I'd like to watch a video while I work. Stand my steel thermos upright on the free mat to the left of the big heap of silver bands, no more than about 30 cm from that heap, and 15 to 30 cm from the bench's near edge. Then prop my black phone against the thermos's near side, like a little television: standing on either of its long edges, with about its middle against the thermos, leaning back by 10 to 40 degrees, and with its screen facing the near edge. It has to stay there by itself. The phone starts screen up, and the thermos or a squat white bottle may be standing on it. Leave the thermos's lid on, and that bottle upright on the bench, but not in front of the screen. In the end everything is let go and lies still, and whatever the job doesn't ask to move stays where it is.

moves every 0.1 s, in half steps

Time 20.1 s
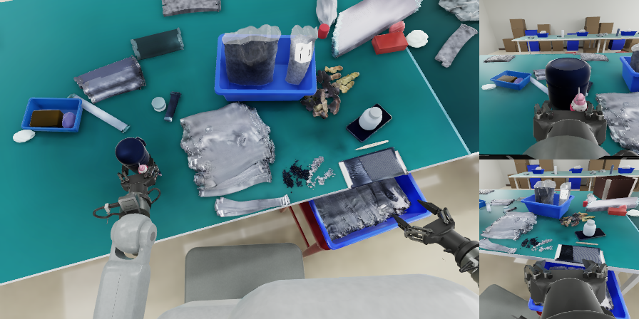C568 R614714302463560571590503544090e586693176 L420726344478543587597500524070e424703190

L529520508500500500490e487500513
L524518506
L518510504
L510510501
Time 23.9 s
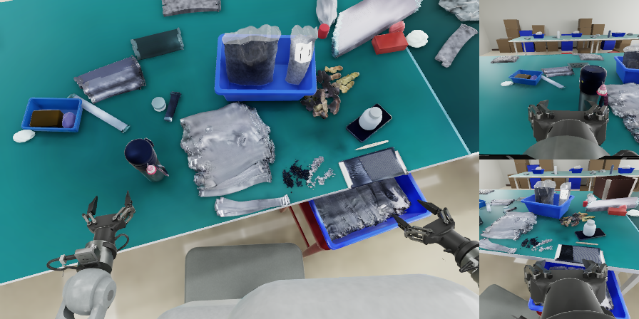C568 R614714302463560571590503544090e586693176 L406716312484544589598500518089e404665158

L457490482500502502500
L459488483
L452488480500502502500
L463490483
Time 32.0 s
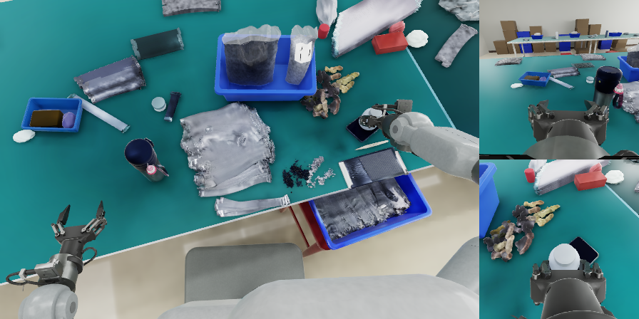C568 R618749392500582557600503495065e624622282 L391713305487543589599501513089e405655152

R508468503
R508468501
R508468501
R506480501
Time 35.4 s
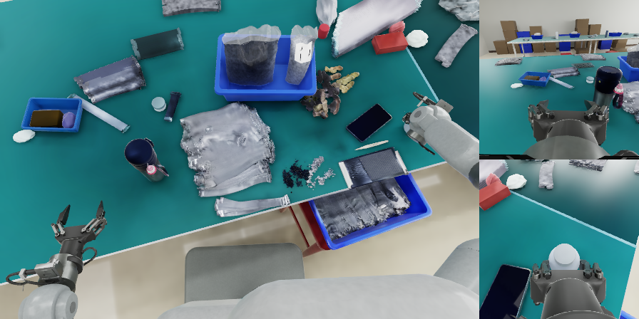C568 R662752386537582544574502433065e625633281 L391713305487543589599501513089e405655152

R500508500
R502506496500502500525
R502502498500502500525
R500502502500500500523
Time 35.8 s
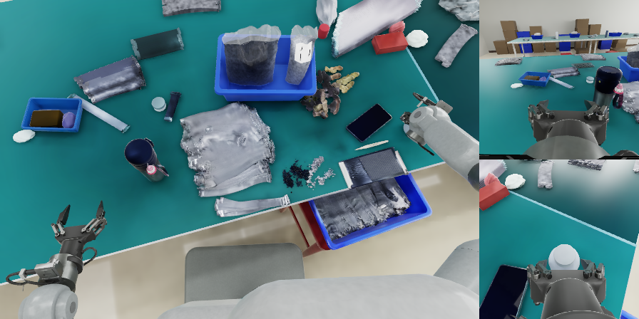C568 R663752386537582544574502432085e625634280 L391713305487543589599501513089e405655152

R498502500500500500508
R496504500
R496504500
hold
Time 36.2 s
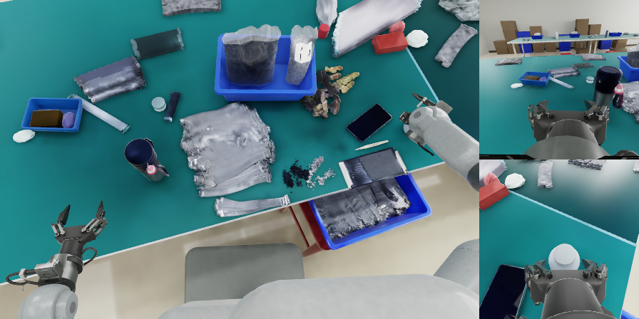C568 R663753386537582543574502432089e625634280 L391713305487543589599501513089e405655152

hold
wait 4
R491478489
R482458478
R472432470
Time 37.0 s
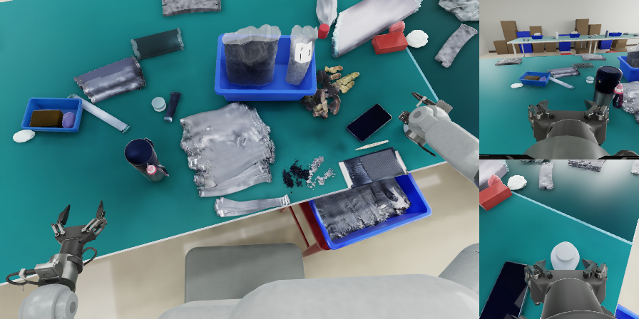C568 R660747383538582543574502432089e628630277 L391713305487543589599501513089e405655152

R469420461
R467422463
R471430467
R484460481
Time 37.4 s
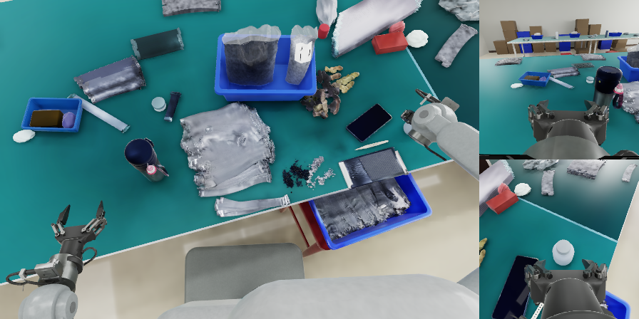C568 R653734376537582543574502432089e635624267 L391713305487543589599501513089e405655152

R497484494
R504498496
R504500496
R502500496
hold
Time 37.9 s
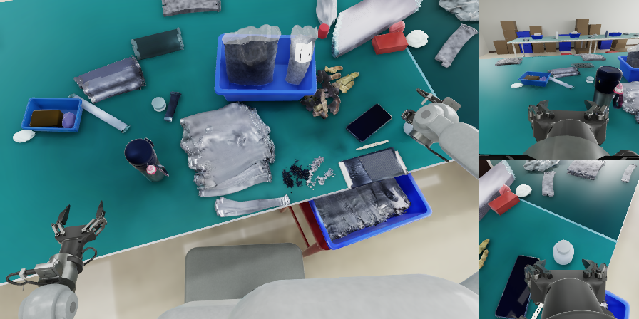C568 R653733376537582544574503432089e635623266 L391713305487543589599501513089e405655152

hold
hold
R498498504e498502504
R487496517e493508513
R469494534502498496500e486518525
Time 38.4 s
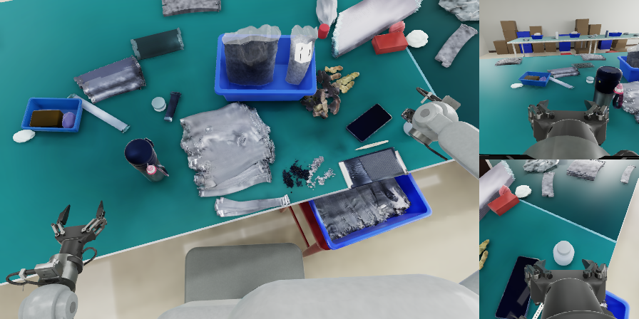C568 R653732376538582543573502432089e635623266 L391713305487543589599501513089e405655152

R448496548502498494500e479530536
R429506552502498496500e472544544
R417514555502500498500e466554545
R410526545502502500500e462564545
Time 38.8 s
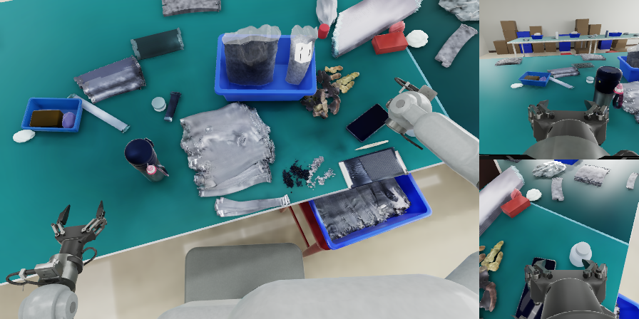C568 R641732387542579545573500432089e629633274 L391713305487543589599501513089e405655152

R403536536500504504500e461574539
R404550518497508508500e457582533
R411558503497512510500e458584525
R421566487495514510500e458582517
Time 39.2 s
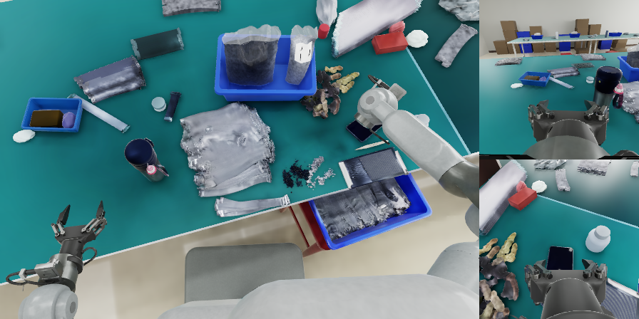C568 R627738391542580542569502427089e623645280 L391713305487543589599501513089e405655152

R432566478493514509500e461576509
R444562473493512509500e466566503
R460550475493510509500e474552498
R477534482496506506500e484532499
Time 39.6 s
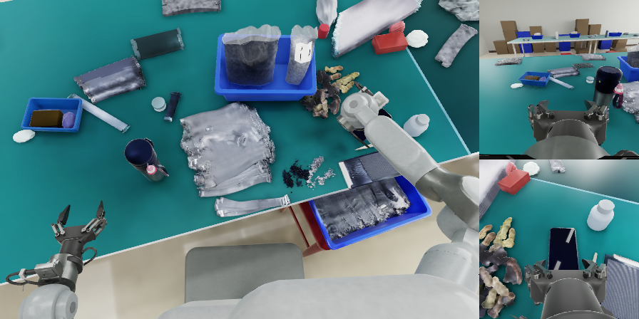C568 R617749386541584535562502421089e617658281 L391713305487543589599501513089e405655152

R489516493e492514499
R494506498
hold
R496502500
R496502500
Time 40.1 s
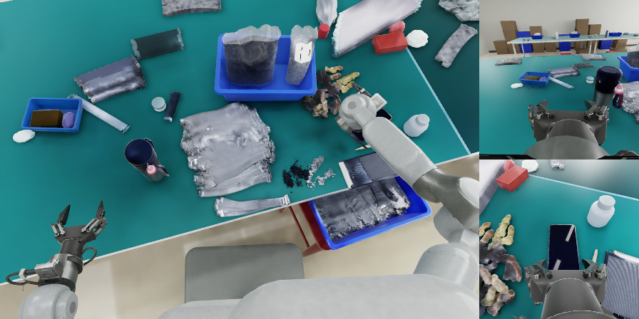C568 R616751385541585534561502421089e616660280 L391713305487543589599501513089e405655152

hold
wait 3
R502504500
R502510500
R500512502500502502500
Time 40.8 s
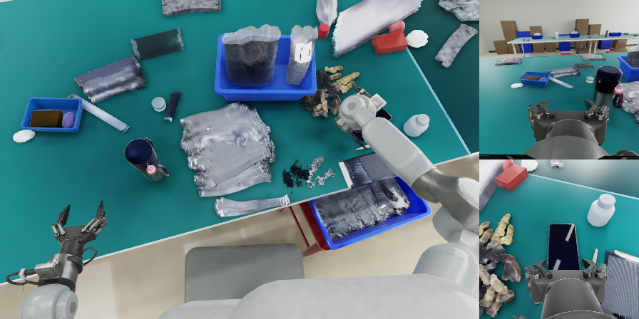C568 R616751385541585534561502421089e616660280 L391713305487543589599501513089e405655152

R498508502
R498508502
R498510502
R500512500
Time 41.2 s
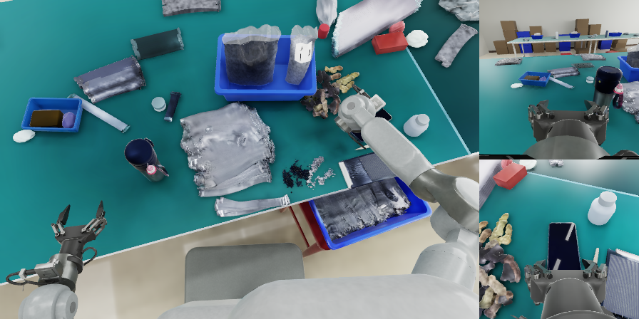C568 R616753385541585533560503420089e615661281 L391713305487543589599501513089e405655152

R498508500
R498508500
R498510500
R500512500
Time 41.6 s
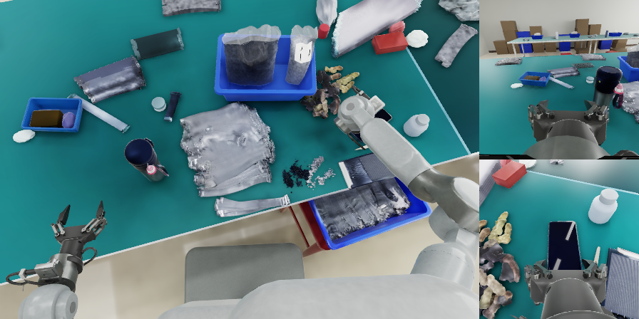C568 R616755385540585533560503420089e614661281 L391713305487543589599501513089e405655152

R500512500
R500510500
R498510500
R500510500
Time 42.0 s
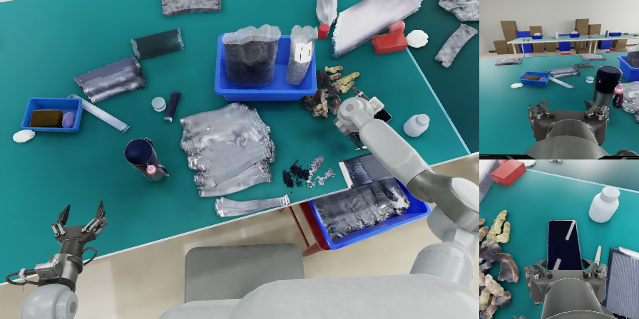C568 R616756385540585533560503420089e614662281 L391713305487543589599501513089e405655152

R500510498
R500510498
R498510500e498494506
R498510500e495494508
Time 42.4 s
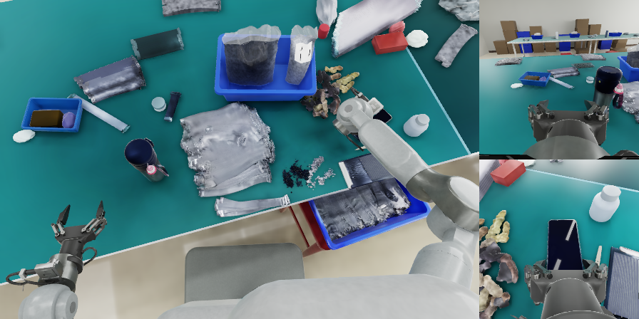C568 R616757386541585534560503420090e614662282 L391713305487543589599501513089e405655152

R500500500
R500500500
hold
hold
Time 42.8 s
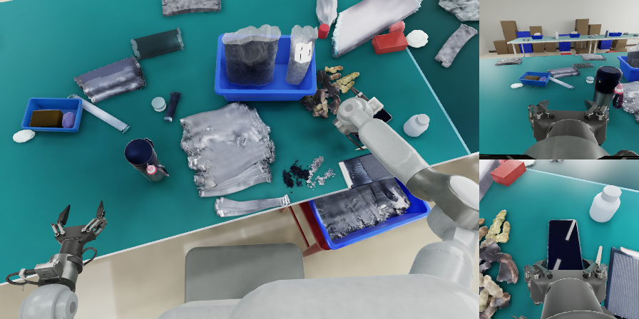C568 R616757386541585534560503420090e613661282 L391713305487543589599501513089e405655152

R500498500
R500496500
R500496500502500500460
R500496500502500500460
R500500500500500500460
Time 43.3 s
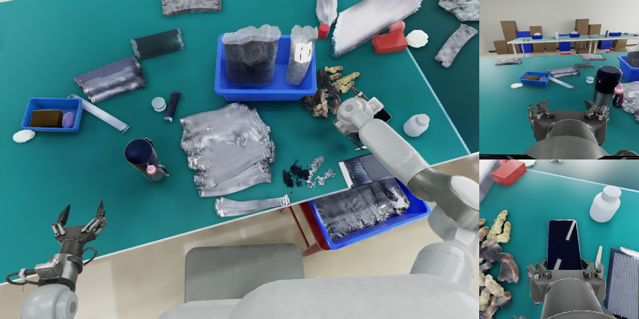C568 R616757386540585534560503420081e614661282 L391713305487543589599501513089e405655152

R502500500500500500460
R502500500500500500460
R500490500
R500482500
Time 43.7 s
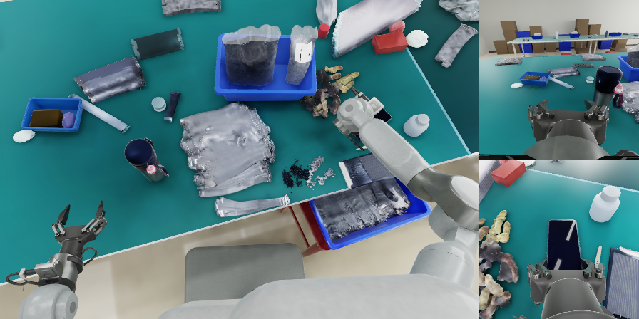C568 R616756385540585534560503420081e614661282 L391713305487543589599501513089e405655152

R502466502
R502456504
R501466506
R499482506
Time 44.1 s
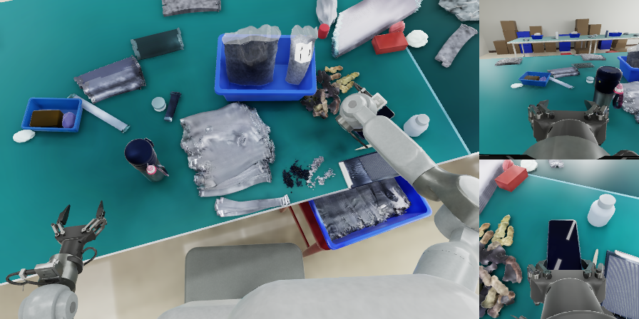C568 R616751385540585534560503420081e616659281 L391713305487543589599501513089e405655152

R500494502
R500496504
R502496504
R500496504
R500496504
R500496502
hold
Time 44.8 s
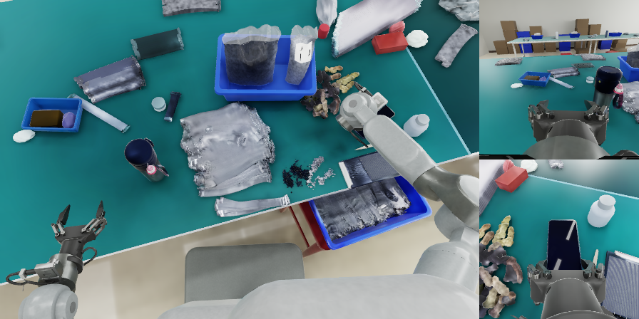C568 R616751386540585534560503420081e616658281 L391713305487543589599501513089e405655152

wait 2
R489488493500492498490
R475478486500482498490
R462468479500470500490
R458460472498464500490
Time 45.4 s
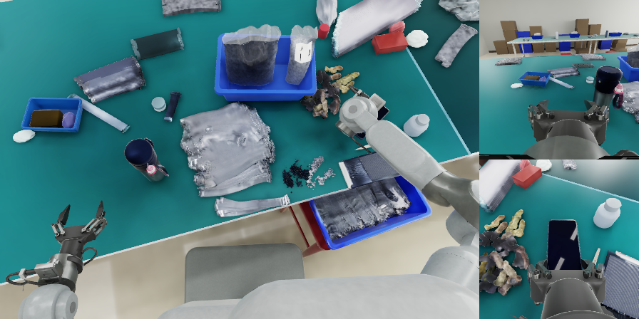C568 R610747384536585538569503428081e620656278 L391713305487543589599501513089e405655152

R457458468500462498490
R454460470500462498490
R455470468500460498490
R456472474500460498490
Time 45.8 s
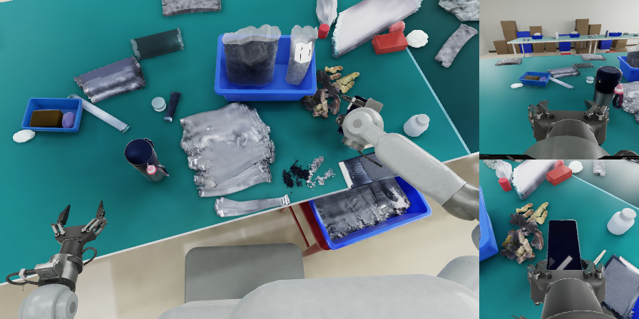C568 R598738378523585548589502454081e629650270 L391713305487543589599501513089e405655152

R460482473500462496490
R460486475500462496490
R458494472500460498490
R460492477500460498490
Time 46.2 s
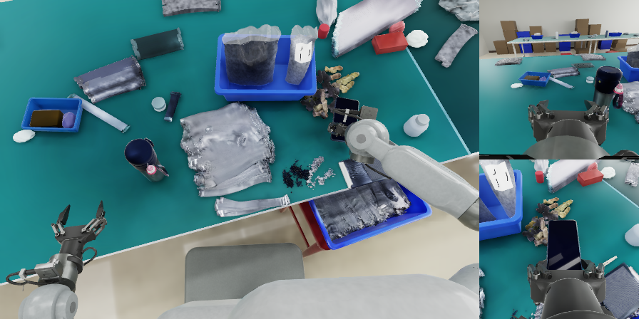C568 R588735374509584553598501482081e633647264 L391713305487543589599501513089e405655152

R462494475500462496490
R460492475500462496490
R458494474498462498490
R460494477500462498490
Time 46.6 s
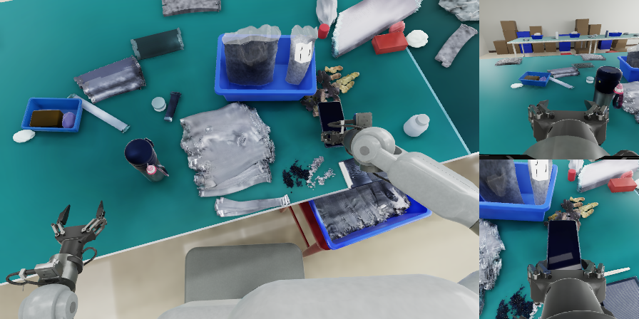C568 R578734370496584554599499510081e636643260 L391713305487543589599501513089e405655152

R462492477500462496490e511470489
R460494473500462496490e509468493
R460490479500462496490
R460492479500462498490
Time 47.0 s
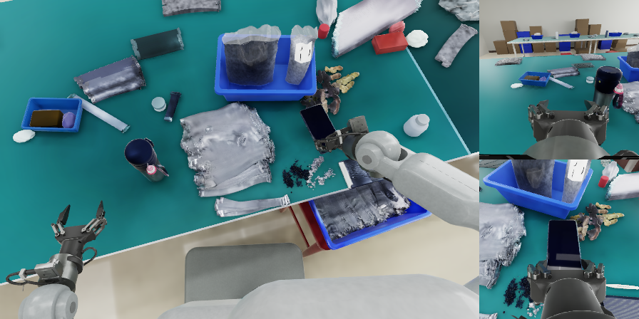C568 R568732365483584551592496538081e638639259 L391713305487543589599501513089e405655152

R458492478500462498490
R458494474502462496490
R454494476504462496490e502476504
R450496474502462496490e499474510
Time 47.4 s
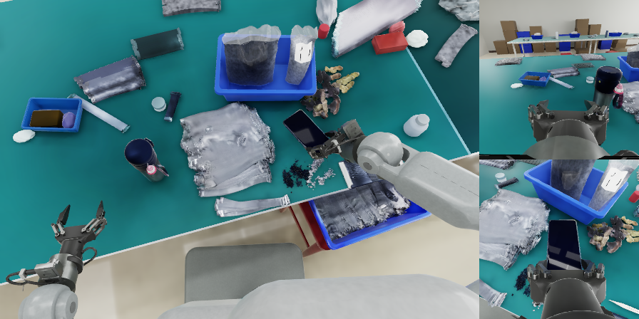C568 R558731360471584546578493562081e638636258 L391713305487543589599501513089e405655152

R450494478504460496490
R444492479508460497490
R442498475508462497490
R438498473508462497490
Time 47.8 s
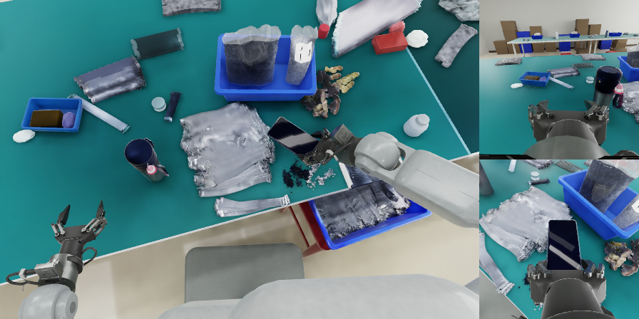C568 R549729356462583542560488579081e638634260 L391713305487543589599501513089e405655152

R438498473510462497490e492484521
R436500473510462497490e490482523
R438502473512462495490
R434500474514462497490
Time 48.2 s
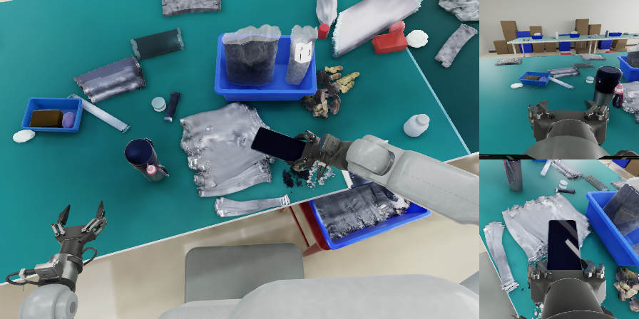C568 R535729350453580537533477591081e636631264 L391713305487543589599501513089e405655152

R432502470512462497490
R432502470514462497490
R432500472514462497490
R432504468512464497490
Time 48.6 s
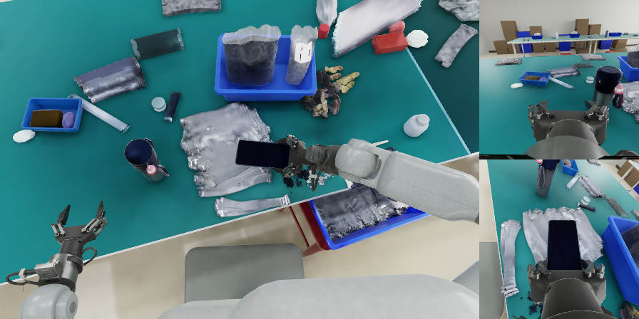C568 R522728345446577532508466594081e633632269 L391713305487543589599501513089e405655152

R430504470514464497490
R426504468516462497490
R454504478508478499490
R452504480508484501490
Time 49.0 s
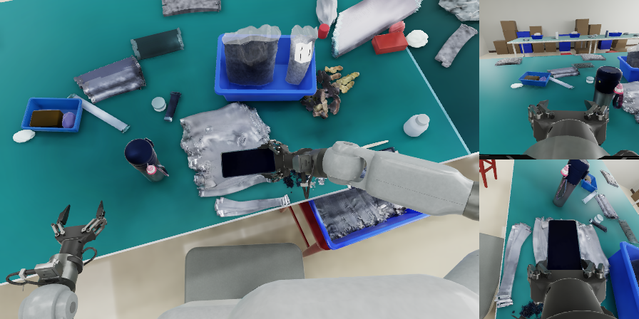C568 R511728341441575528489457590081e629632275 L391713305487543589599501513089e405655152

R440506477514482499490
R426508468514478501490
R425510466512482501490
R426512472514486501490
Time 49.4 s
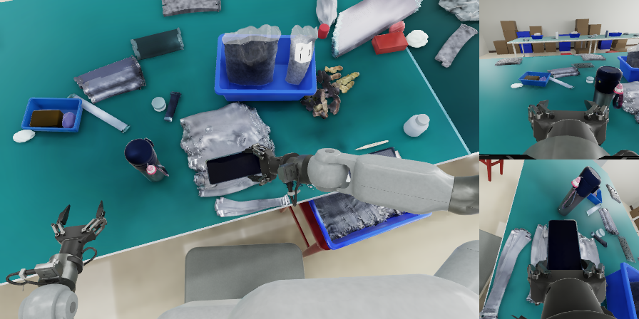C568 R498729337437572530479447582081e625634281 L391713305487543589599501513089e405655152

R421512465514486501490
R446512471508492501490
R444510473508494503490
R436510477512496503490
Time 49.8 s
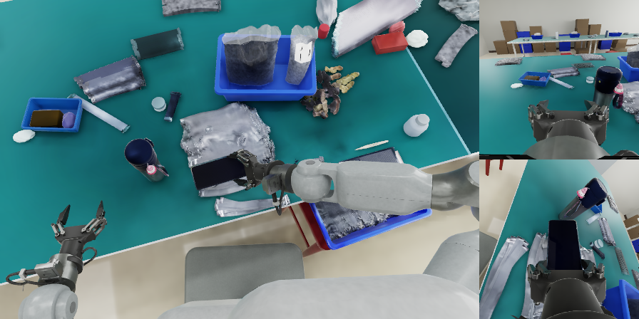C568 R487730334435568534476440576081e618638286 L391713305487543589599501513089e405655152

R422514467514494505490
R444510471508494505490
R446514471508498503490e459520529
R438512479512502503490e447528534
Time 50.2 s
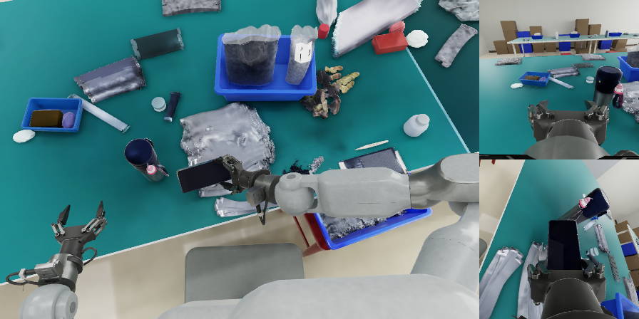C568 R476731332434563540478432570081e611643292 L391713305487543589599501513089e405655152

R419514463512498505490
R444512471508496505490
R444512475508498505490
R437512483514500505490
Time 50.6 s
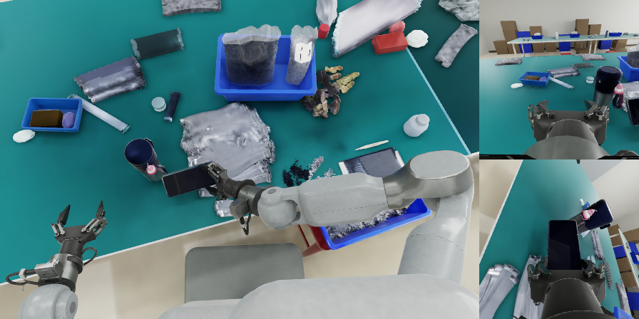C568 R464733329432558545480426564081e601650296 L391713305487543589599501513089e405655152

R418512469514498505490e424544526
R444510473508498503490e442524521
R444512475508498503490
R437516483512500505490
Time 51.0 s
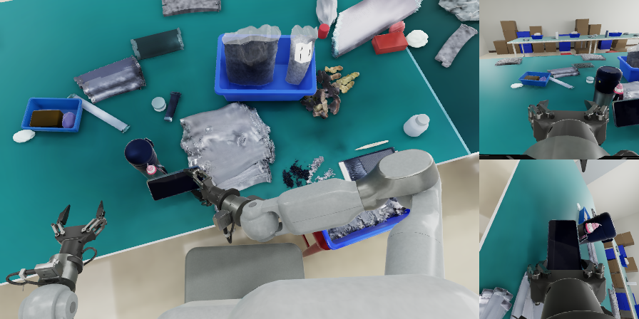C568 R453734326431552551482420557081e590656299 L391713305487543589599501513089e405655152

R424518474513500507490
R444512477508500505490e439528509
R457522486504498502490e447516508
R464526501506498501490
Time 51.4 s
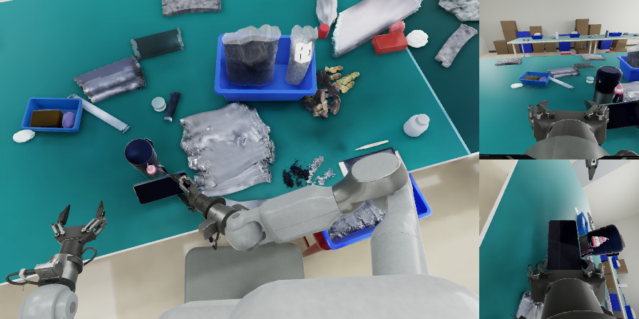C568 R443737324430547554484416552081e579663300 L391713305487543589599501513089e405655152

R468530503506500501490
R472526498504500502490
R476522496
R486514497
